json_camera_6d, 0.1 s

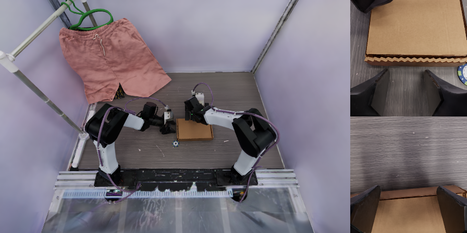R 128 -4 937, 9 -20 98, 100 -1 -9, 77. L -6 64 926, 93 17 34, 3 85 -53, 50. Camera 855, -1 -49 -87
{"right": {"position": [0.128, -0.004, 0.937], "rotation": [-0.024, -0.980, -0.198, 0.996, -0.007, -0.090], "gripper": 0.077}, "left": {"position": [-0.006, 0.064, 0.926], "rotation": [0.376, -0.503, -0.778, 0.034, 0.847, -0.531], "gripper": 0.050}}

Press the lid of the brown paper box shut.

{"right": {"position": [0.122, -0.016, 0.935], "rotation": [0.000, -0.966, -0.257, 0.998, 0.015, -0.057], "gripper": 0.078}, "left": {"position": [-0.010, 0.049, 0.928], "rotation": [0.396, -0.494, -0.774, 0.104, 0.861, -0.497], "gripper": 0.050}}
